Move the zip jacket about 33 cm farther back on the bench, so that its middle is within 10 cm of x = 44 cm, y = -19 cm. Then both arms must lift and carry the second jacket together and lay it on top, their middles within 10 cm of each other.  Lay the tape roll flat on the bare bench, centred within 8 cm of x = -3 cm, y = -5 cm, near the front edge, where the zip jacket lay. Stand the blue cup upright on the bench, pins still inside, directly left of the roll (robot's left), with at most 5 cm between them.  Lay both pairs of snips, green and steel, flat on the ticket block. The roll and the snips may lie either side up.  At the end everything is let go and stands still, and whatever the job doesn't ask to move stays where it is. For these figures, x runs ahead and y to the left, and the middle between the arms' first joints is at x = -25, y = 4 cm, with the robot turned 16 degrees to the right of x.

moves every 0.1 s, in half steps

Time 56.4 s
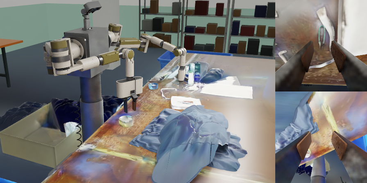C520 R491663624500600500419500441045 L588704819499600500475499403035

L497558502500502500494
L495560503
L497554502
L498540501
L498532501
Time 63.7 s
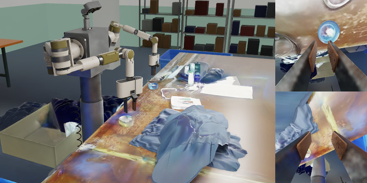C520 R491663624500600500419500441045 L536693889495600492457491410022

hold
hold
L503512500
L507522500
L514544500
L522564500
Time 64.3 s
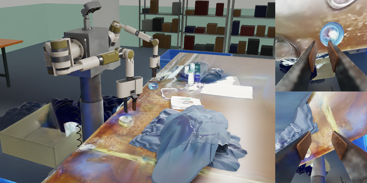C520 R491663624500600500419500441045 L539700889496600492457491410022

L516562499
L510552498
L504542499
L499534498
L499528498
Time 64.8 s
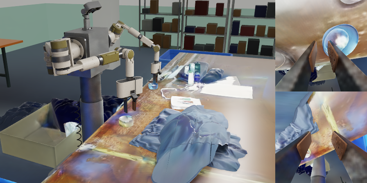C520 R491663624500600500419500441045 L541712889495600492457491410022

L499526498
L497514500500502500478
L497504500500502500478
hold
hold
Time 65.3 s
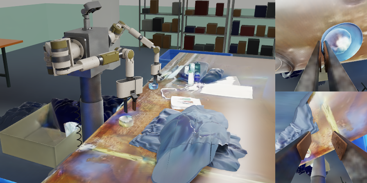C520 R491663624500600500419500441045 L541714889495600492457491410004

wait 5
L500488500
L500476500
L502446499
L502422499
L512404479500502497497
